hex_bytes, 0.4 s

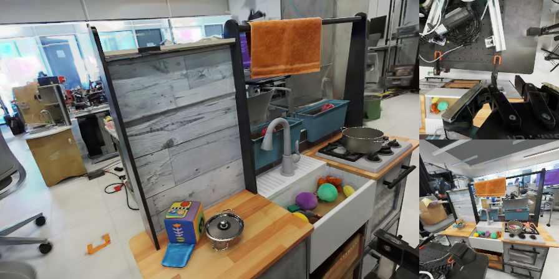R 219 13 191, 14 98 -14, -81 3 -59, 40. Camera 538, -5 33 94, 99 14 0

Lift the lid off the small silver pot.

2B08A9A157CD7258508CC
